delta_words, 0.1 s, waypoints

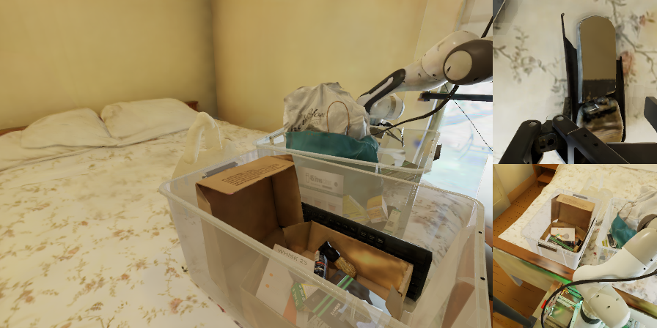R 552 462 1100, -13 99 5, -78 -13 62, 74. Camera 449, -1 41 91, 100 2 0

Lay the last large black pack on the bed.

R right 5 up 81 near 29 tipaway 2 ccw 1 tipright 4 open 1
